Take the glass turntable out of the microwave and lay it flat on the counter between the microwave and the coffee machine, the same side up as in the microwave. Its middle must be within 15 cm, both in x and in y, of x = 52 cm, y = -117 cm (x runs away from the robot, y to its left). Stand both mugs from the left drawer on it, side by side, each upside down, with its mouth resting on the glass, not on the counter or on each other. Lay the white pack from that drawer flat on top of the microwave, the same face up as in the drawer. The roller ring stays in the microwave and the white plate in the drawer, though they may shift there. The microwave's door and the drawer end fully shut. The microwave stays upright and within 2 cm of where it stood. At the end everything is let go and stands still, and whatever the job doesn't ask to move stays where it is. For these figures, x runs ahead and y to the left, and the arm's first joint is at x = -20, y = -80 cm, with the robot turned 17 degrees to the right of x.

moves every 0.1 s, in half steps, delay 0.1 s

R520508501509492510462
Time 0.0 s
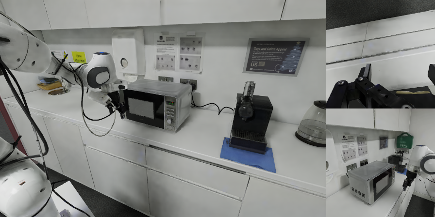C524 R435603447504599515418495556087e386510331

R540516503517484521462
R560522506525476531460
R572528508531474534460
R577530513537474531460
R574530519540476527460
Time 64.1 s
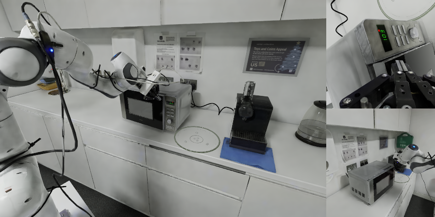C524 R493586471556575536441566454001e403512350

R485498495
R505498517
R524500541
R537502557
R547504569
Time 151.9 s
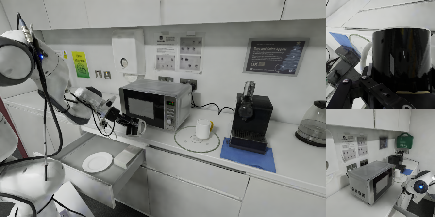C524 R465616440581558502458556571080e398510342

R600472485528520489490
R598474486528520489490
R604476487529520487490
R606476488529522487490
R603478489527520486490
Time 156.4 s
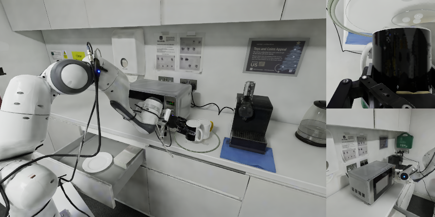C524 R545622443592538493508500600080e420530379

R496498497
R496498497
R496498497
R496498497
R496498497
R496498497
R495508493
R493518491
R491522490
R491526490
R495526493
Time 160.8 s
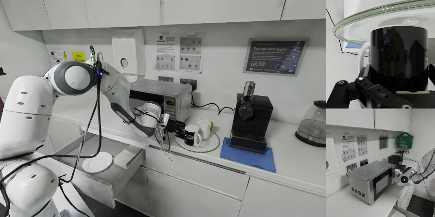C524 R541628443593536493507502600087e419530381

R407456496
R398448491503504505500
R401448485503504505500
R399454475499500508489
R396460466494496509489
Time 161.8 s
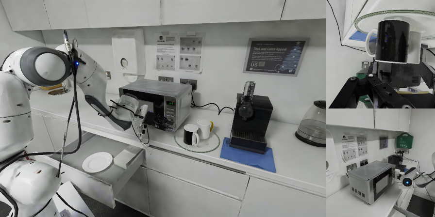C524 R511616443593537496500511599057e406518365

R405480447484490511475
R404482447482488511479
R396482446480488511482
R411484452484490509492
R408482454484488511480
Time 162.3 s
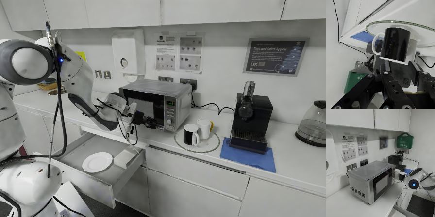C524 R496614437591541499491523597033e402513353

R404484453482488511480
R397484450480486511483
R414486457484490509493
R411498465484488509495
R409508474480486509495
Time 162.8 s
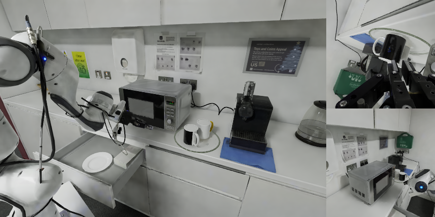C524 R482612433590544502481534592012e398510342

R399518483478484510500
R421516485483488507500
R422520491483488507500
R422524493481488507500
R413532499476486508500
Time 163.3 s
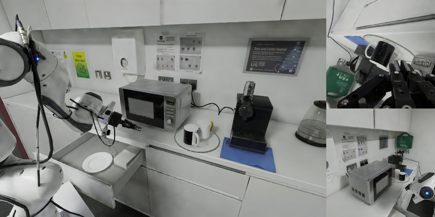C524 R467616434588548505471544585007e396510339

R425526497481488507500
R425530499481488505500
R423534501479488507500
R416540506475486506500
R430534504479490505500
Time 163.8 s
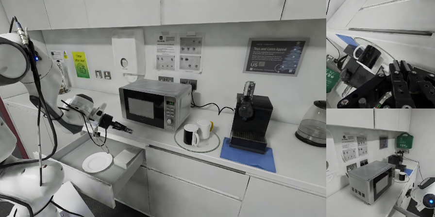C524 R453621436586551508461554575007e394510341

R428536506479488505500
R425538510477488504500
R419540513475486506500
R433532513479490505500
R431532515479488503500
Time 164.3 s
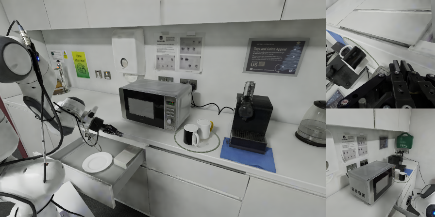C524 R438627439584554509453563562007e392510345

R428534516477488502500
R418538518473486504500
R433532515479490503500
R434538521477488502500
R435544525475486502500
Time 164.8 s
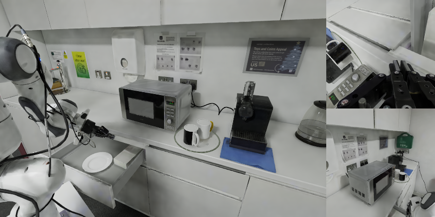C524 R425633442582556511446569547007e389512352

R430552529471484503500
R447540524479490503500
R456548531477490502500
R463556540475488502500
R461566548471486501500
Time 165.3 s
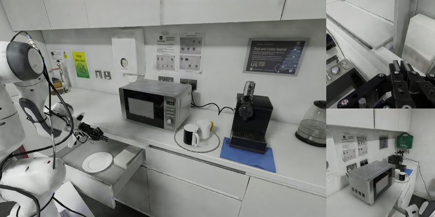C524 R416641447580558512441575530007e387515361

R469556539479490503500
R468564545479490503500
R469568550477488504500
R468572557475484504500
R471564550479488505500
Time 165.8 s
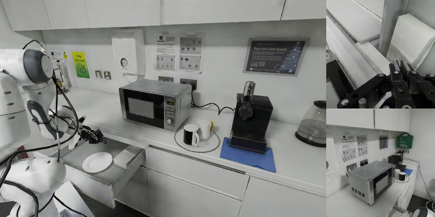C524 R411651454580559511440579512007e384521373

R474560548483488505500
R477552543485490504500
R479546541487490504500
R482540535489492504500
R482534532491492505500
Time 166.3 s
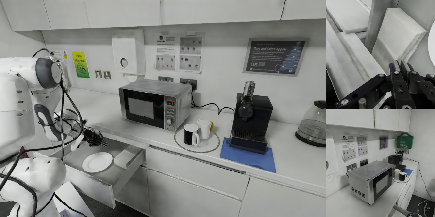C524 R408660461579561510439579499007e383527383

R485528528493494505500
R486522524495494503500
R488520522495496503500
R488520522495496503500
R488520522495496503500
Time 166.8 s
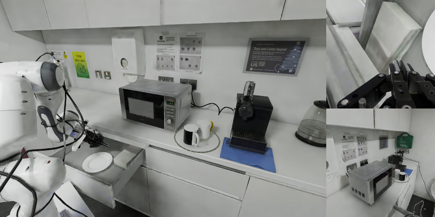C524 R406664464578561510439579493007e382531387

R489516518
R490512512
R492506511
R493504507
R495502507
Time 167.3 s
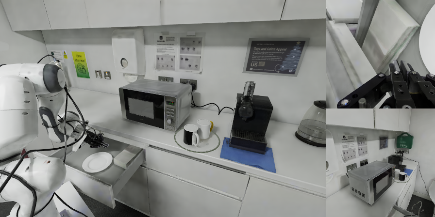C524 R406666465578562510439579491007e382532388

R495502505
R495502505
R495502503
R498504502
hold
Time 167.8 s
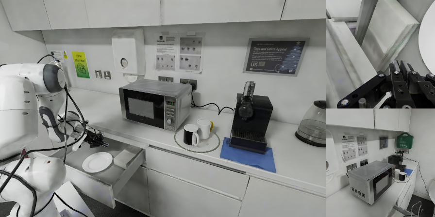C524 R405666466578562510438578492007e382533389

hold
hold
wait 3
R519522507
R536546514
R536546516
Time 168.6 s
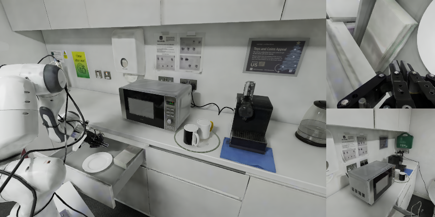C524 R406668466577563509437578492007e382534390

R547558524
R553564531
R544550530505496497500
R547556532505496497500
R549560535505496497500
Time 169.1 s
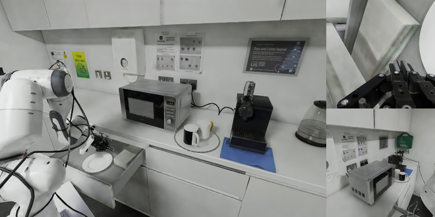C524 R414678468576564507437577491007e385540396

R539548531507496497500
R538540525507496497500
R537530519507496497500
R534516512507494497500
R535506506507494497500
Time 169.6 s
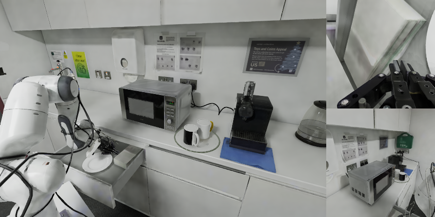C524 R421686471576564507437577491007e387546400

R535500500505496497500
R533498496505496497500
R532498491505496497500
R535498488505496497500
R535498486505496497500
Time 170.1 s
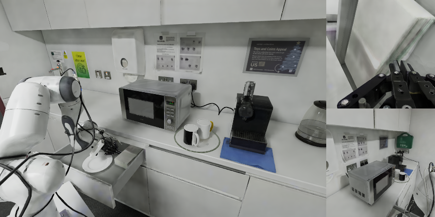C524 R425687471577564507437577491007e388546401

R533496483504496499500
R529496485504496499500
R527494484504496499500
R527492484505496497500
R527490484505496497500
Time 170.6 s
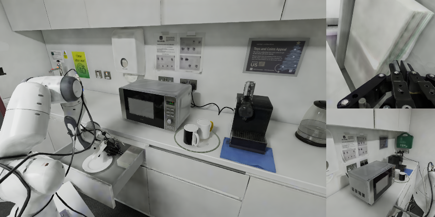C524 R429688469577564507437577491007e390546401

R522488488505496497500
R518488487504496499500
R516488487
R516488487
R516488487
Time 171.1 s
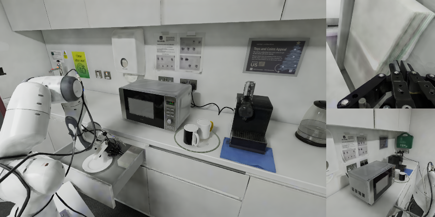C524 R430688469576564508437577491007e390546401

R515486486
R515486486
R513486486
R512488488
R512492488
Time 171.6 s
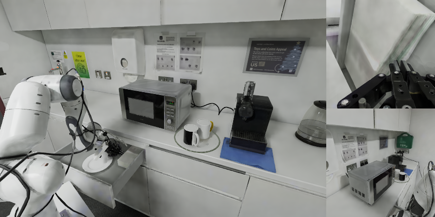C524 R431687469576564511437577491007e390545400

R512496490
R512498490
R512500492
R512502492
R512502492
R512502492
R512502492
R512502492
R512502492
R512502492
R512502492
R510496491499504494506
R508490491500504490506
